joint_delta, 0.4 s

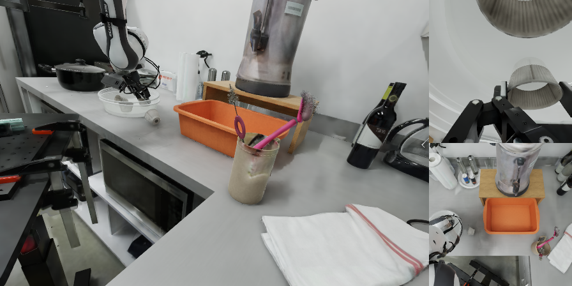R joints 22 43 21 -115 -117 162 116, 425 457 43, 45 26 -86, -50 87 0, 61. Camera 318 -512 299, 43 80 -42, 90 -41 14

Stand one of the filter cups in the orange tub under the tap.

R490415501437568520457460
